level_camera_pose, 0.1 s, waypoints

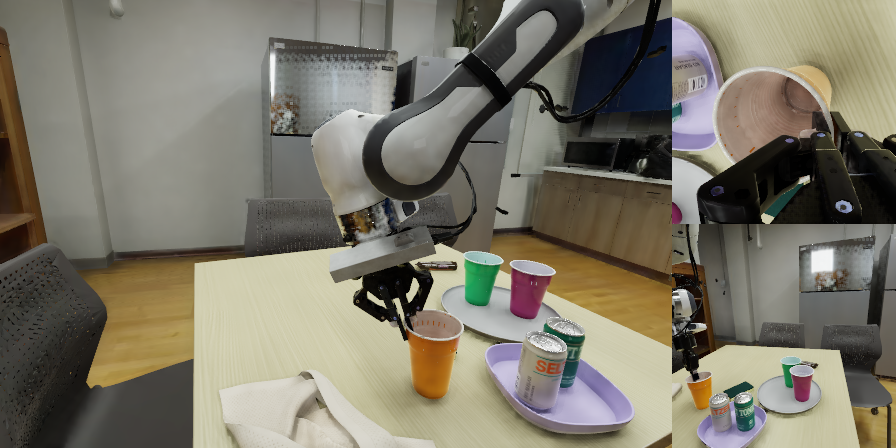R 122 297 464, 37 93 -6, -92 38 8, 8. Camera 403, 1 26 97, 100 -3 0
R531574366537593494408538508008

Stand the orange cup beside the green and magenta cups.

R531575367539592495409540511007
